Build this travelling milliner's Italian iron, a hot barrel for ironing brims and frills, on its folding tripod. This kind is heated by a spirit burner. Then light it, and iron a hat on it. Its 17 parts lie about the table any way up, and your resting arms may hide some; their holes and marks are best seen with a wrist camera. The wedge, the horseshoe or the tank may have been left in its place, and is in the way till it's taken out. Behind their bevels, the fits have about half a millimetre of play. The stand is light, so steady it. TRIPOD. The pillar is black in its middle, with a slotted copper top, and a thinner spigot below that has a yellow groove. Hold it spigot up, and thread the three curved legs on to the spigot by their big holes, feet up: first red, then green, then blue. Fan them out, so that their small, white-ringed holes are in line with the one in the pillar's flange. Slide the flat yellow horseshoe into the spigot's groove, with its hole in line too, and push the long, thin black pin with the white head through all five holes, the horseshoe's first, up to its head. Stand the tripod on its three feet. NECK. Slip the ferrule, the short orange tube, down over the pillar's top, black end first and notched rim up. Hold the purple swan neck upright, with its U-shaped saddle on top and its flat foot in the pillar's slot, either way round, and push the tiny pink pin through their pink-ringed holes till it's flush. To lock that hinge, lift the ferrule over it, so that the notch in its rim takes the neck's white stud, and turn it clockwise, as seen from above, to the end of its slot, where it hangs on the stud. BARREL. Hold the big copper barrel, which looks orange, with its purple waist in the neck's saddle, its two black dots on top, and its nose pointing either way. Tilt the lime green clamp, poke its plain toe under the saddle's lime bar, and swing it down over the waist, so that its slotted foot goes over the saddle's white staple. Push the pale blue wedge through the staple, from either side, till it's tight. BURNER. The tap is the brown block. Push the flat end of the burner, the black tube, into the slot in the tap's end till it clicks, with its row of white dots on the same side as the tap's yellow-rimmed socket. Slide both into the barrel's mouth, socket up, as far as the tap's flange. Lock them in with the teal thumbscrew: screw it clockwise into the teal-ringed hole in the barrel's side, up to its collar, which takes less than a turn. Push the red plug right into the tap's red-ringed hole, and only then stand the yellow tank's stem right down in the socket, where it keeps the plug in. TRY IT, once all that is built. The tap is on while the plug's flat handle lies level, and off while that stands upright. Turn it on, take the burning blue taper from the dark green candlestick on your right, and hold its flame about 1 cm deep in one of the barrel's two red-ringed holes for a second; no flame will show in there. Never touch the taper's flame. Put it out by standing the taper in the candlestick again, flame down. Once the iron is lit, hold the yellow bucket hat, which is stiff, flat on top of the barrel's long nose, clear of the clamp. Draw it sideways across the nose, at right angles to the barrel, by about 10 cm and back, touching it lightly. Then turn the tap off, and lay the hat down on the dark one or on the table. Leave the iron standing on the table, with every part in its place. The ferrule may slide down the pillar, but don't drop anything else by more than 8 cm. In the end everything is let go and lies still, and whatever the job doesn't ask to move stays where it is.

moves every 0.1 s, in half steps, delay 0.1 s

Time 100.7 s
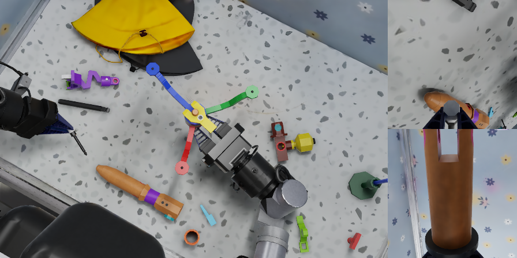C580 R500788311429500570430500429022e532764207 L429801308559580496577445532013e348702281

L524470535525526491490
L527466535526528490490
L529466532526526490490
L531464531528526489490
L533464525528528489490
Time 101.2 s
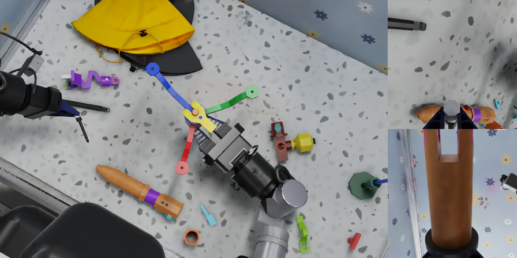C580 R500788311429500570430500429022e532764207 L434795314565576498576435501013e348706281

L534462524526526490490
L540462521526526490490
L541460520528526489490e505524504
L545458514528526489490
L545458511528526489490
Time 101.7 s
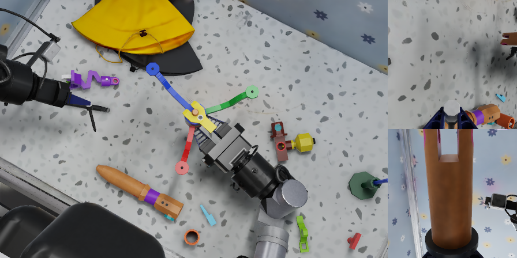C580 R500788311429500570430500429022e532764207 L444785319571570499565434463013e349710282

L548458507529526490490
L550458506529526490490
L554456502529526490490
L554458497527526491490
L558456493529526490490
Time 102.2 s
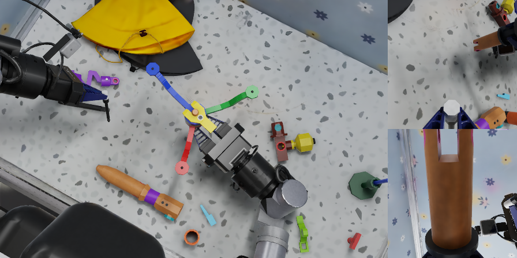C580 R500788311429500570430500429022e532764207 L455776320576565499550442436013e352713285

L560458492529526490490
L562456488529526490490e522524522
L566456486529526490490e525526525
L565456482526524490490
L564458480526522492490
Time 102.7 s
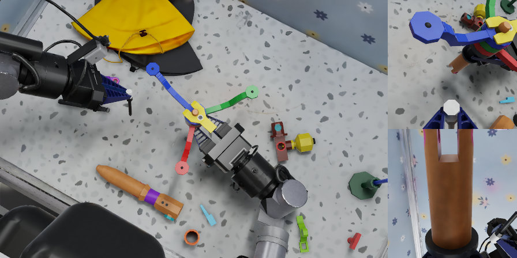C580 R500788311429500570430500429022e532764207 L471765318580559498526461412013e357718291

L547470485519516494490
L547470482518516492490
L555468480521518493490
L551468480519516494490
L550470479519516494490
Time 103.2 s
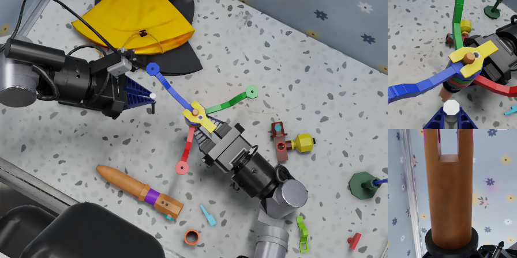C580 R500788311429500570430500429022e532764207 L483758314583556497512476404013e364721297

L553470477519516494490
L552468478518514495490
L532480487510510497490
L525484488510508497490
L525486491510508497490
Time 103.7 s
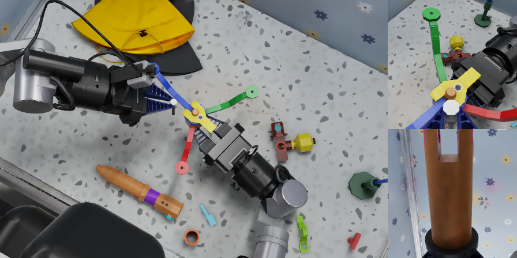C580 R500788311429500570430500429022e532764207 L493753310584553495501490401013e372723302

L527482487510508497490
L521486493508506498490e523514508
L518488492505506497490e519514505
L516488496505504497490
L512488498506502499490
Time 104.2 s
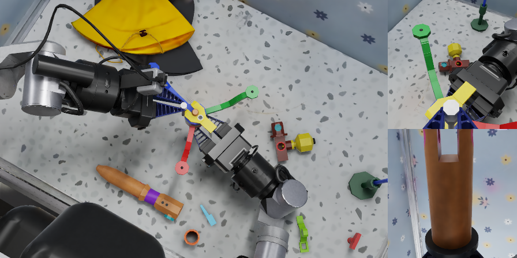C580 R500788311429500570430500429022e532764207 L499750307585552494495497400013e377725304

L511490496503504498490
L513490495503504498490
L512492498503502498490
L508494498
L505496497
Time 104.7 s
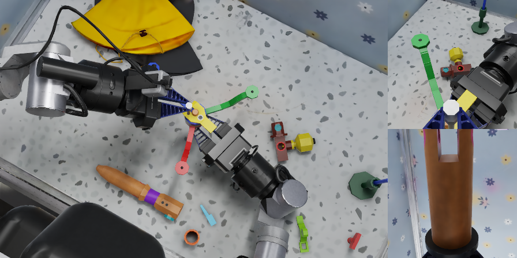C580 R500788311429500570430500429022e532764207 L501749307585552494493500400013e379726305

L503496498
L502496499
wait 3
L510502497
L517506497
L517508497499500498490
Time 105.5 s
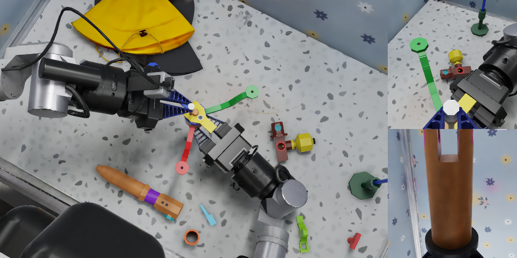C580 R500788311429500570430500429022e532764207 L503748306586551494492501400013e380726306

L513506499
L512506500497500499490
L512506500
L512506500499500498490
L512506500
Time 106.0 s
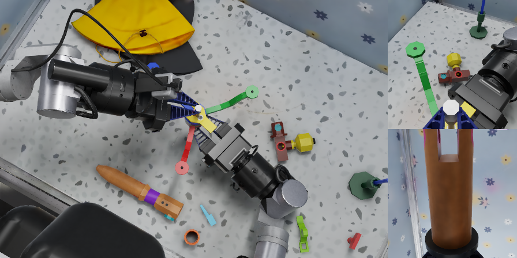C580 R500788311429500570430500429022e532764207 L506750306586550493492500400013e383729306

L505504502
hold
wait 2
L501506502
L501510502
L500514500
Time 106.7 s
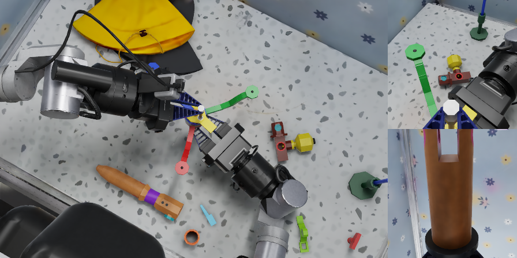C580 R500788311429500570430500429022e532764207 L507751306587550493492500400013e384730306

L500516500
L500516500
L497516499
L497516499
L500516500
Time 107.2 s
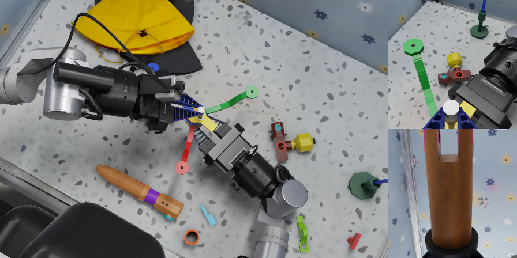C580 R500788311429500570430500429022e532764207 L507754306587550493492500400013e384731305

L500514500
L500516500
L500516500
L500516500
L498516501
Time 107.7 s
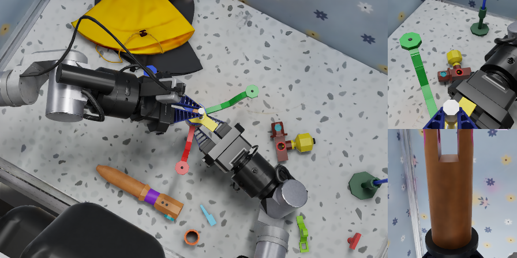C580 R500788311429500570430500429022e532764207 L507757306587550493492500400013e384733304

L497516499
L499516498
L500516500
L500516500
L499516498
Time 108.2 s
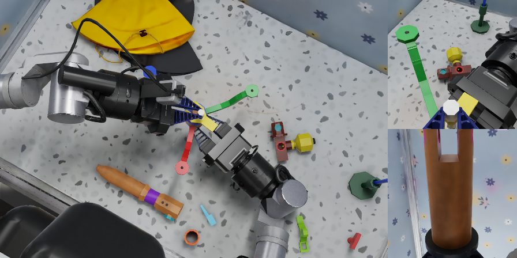C580 R500788311429500570430500429022e532764207 L507760306587550493492500400013e383734303

L497516499
L498516501
L500516500
L500514500
L499514498
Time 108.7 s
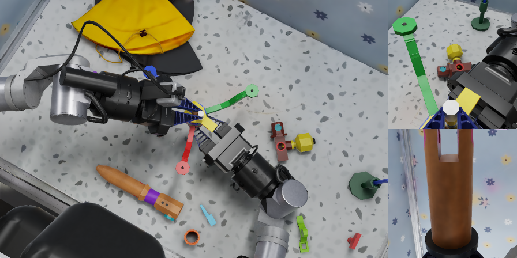C580 R500788311429500570430500429022e532764207 L507763306587550493492500400013e383736302

L500516500
L500516500
L497518499
R497496499 L497520499
L498512501
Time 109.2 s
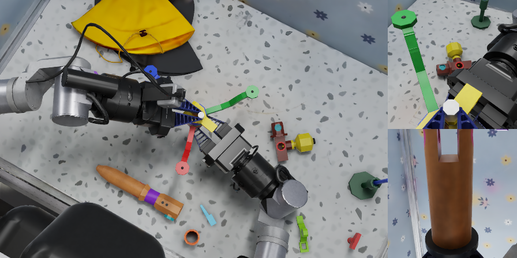C580 R500788311429500570430500429022e532764207 L507766306587549493492500400013e383737302

L498508501
L498508501
L498506501
L497506499
L497506499
L498506501
L498508501
L498508501498498501516
L498506501498498501516
L497506499498500501512
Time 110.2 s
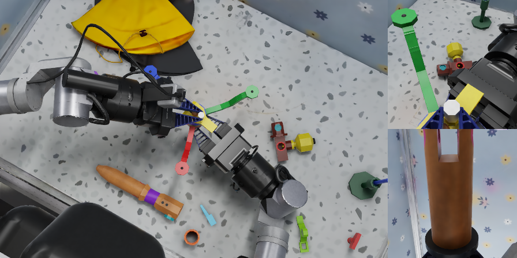C580 R499787311429499570430500429022e532764206 L507767306587549493493499400026e383737301

R504504503
R504504503
R503504501
hold
hold
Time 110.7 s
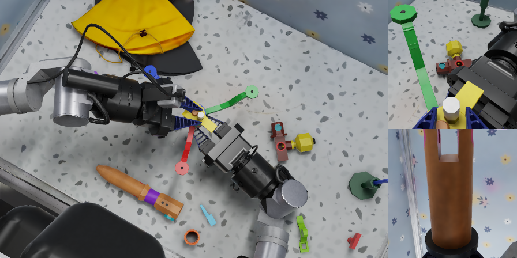C580 R500788311429500570430500429022e533763206 L507767306587549493492499400027e382737301

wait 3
R512500493497494490490 L471488502
R524500489495490482490 L446476505501498502500
R528498489495490480490 L437468510501496502500
R513498490497492486490 L459474505
R520498486495490482490 L455494514499486510500
R531500482492486474490 L439506518495476516500
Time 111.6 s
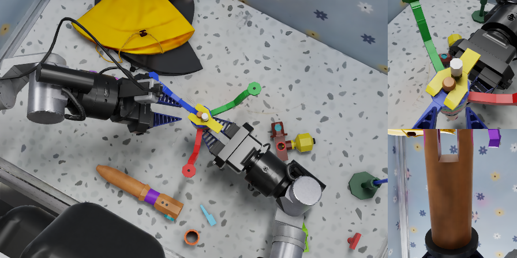C580 R505788308425513565435506424022e540760206 L495763307586552495496497400027e372729299

R530498488495490480490 L452504513498484513500
R526498485494488478490 L453508515497482515500
R534502479490484471490 L441512522495472519500
R526496490496490481490 L461508513498484513500e485492490
R521498488496490481490 L460508511498484513500e488494491
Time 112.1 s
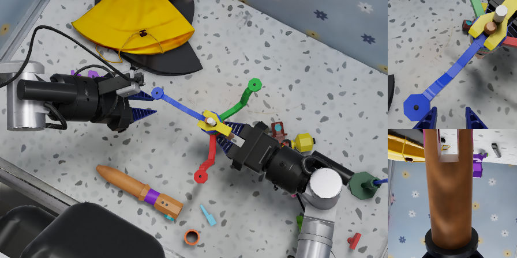C580 R513789304423534555446514417022e550752206 L481766312576564509517494402027e364722297

R530504481491486473490 L444512518494474517500
R527496491495490480490 L459508514496484514500
R522496490495490480490 L460506515496482514500
R529504482493486472490 L443512521495474519500
R525498491498490480490 L460506515498484513500
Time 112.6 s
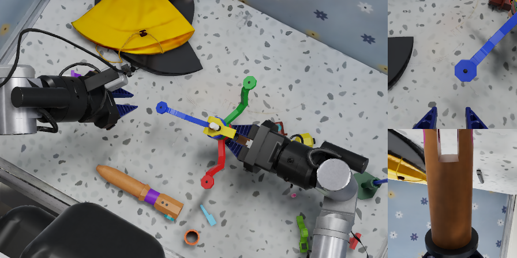C580 R520789301427552544459519411022e556745208 L469769315564575519537492408027e361718295

R518498492497490479490 L460508515498482513500
R527502487495488471490 L443512521495474519500
R520496495498492480490 L460506515498484513500
R517498493498492480490 L463504516498484513500
R524502486497488470490 L442512519495474519500
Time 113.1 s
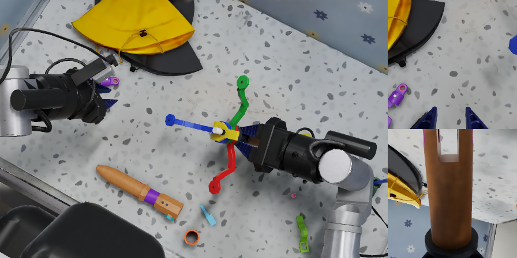C580 R525789298436567536472524407022e561738210 L457772319549583526554494416027e360713295

R518496495499492478490 L460508515496482514500e501500502
R514498497500492479490 L460508515496482514500e504504503
R521502493499488470490 L446510522494474517500
R516498496500492479490 L463506516498484513500
R511498496500492479490 L490500506
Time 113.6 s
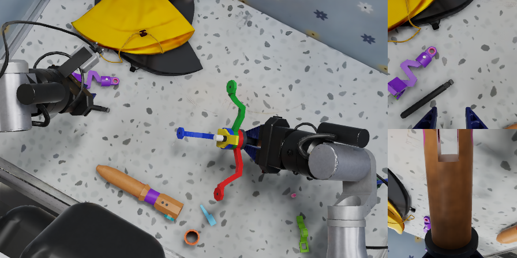C580 R530789296450581530487527405022e564732211 L444775323531591530570500429027e361712296

R519502494500488468490
R519496496503486464490
R516498496504486466490
R516498496505486465490
R514498497505486465490
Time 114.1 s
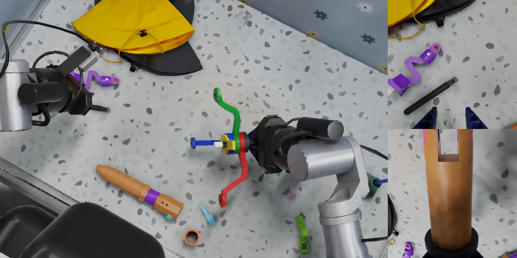C580 R535790295475593527508530405022e566726213 L444775324529591530571500429027e361711296

R511498499508486466490
R509498500508486466490
R507498501508486466490
R506498503511484466490
R504498503511484466490
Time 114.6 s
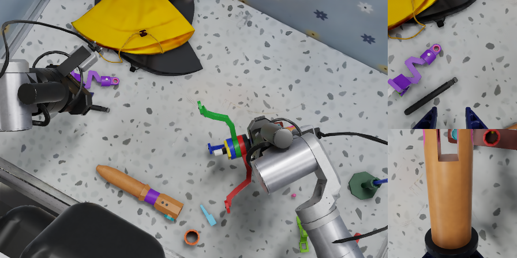C580 R538789295499595532528531409022e567724214 L444775324529591530571501429027e361711296

R502498503514486467490
R497498506515484469490
R496500505515484469490
R494500506515484469490
R491500508515484469490
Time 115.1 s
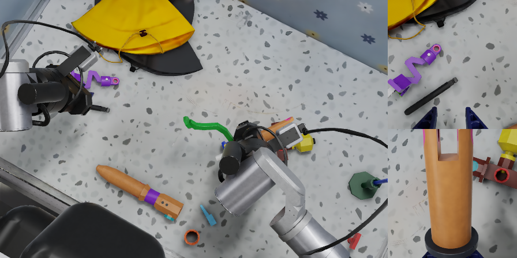C580 R539789297522586545549530419022e566725215 L444775324529591530571501429027e361711296

R489500509517484470490
R487498510518484471490
R486502508518484474490
R484502512519482473490
R481502511519482473490
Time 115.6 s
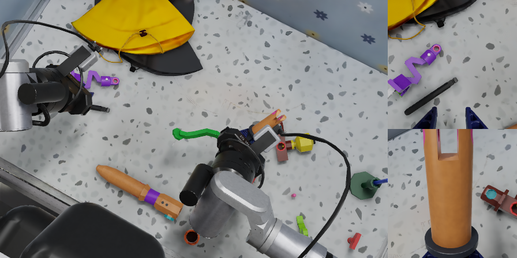C580 R536788300536569563569527432022e563730217 L444775324529591530571501429027e361711296

R478502510519482473490
R476502514520482475490
R473504517520482475490
R471504518520482475490
R470502519521480477490
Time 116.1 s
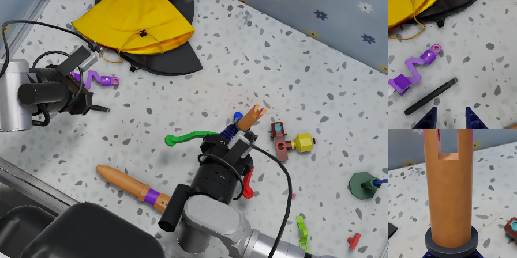C580 R530787305537545581584520450022e559737217 L444775324529591530571501429027e361711296

R464502522522480478490
R463502523524480477490
R459504525524480477490
R461504524522480478490
R459508525524480477490
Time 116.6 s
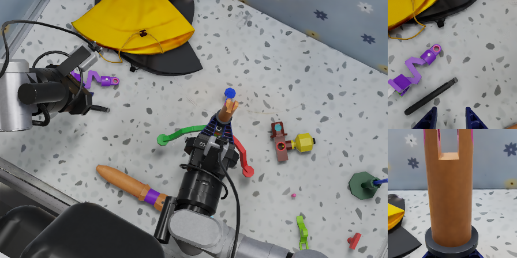C580 R519786312527519594595510471022e553744219 L444775324529591530571501429027e361711296

R462516526524480477490e467532503
R473538517516486484490
R491546508508494491490
R495542503505496493490
R497520502
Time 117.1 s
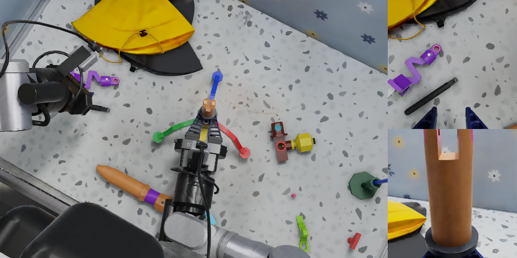C580 R512793317516501599599501484022e546750220 L444775324529591530571501429027e361711296

R500518500
R500520500
R499522498e488518486
R499516498e489516485
R503512498
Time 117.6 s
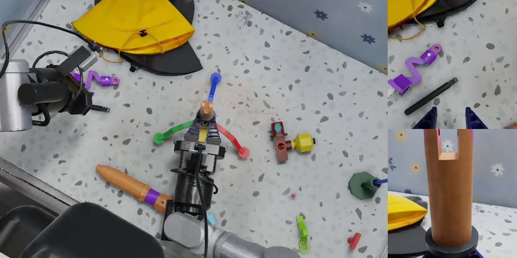C580 R511799317515501599599499485022e542754219 L444775324529591530571501429027e361711296

R503510501
R500510500
R499510498
R499510498
R499504498
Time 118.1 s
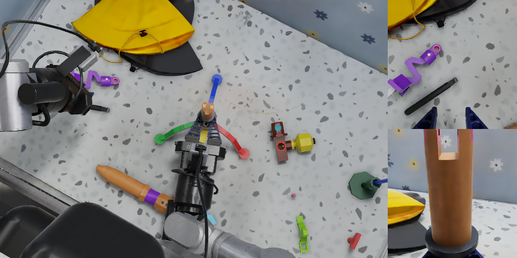C580 R512802317516501599599500484022e541755218 L444775324529591530571501429027e361711296

hold
hold
hold
R497502499
R499508498
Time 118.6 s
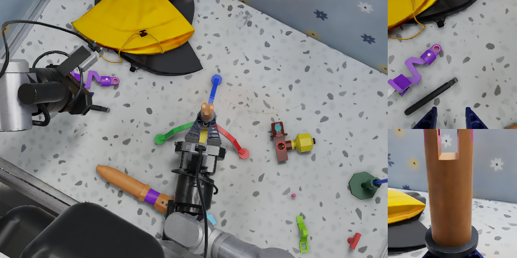C580 R512803317516500599599499484022e540755218 L444775324529591530571501429027e361711296

R500510500
R500512500
R500506500
R499504498
hold
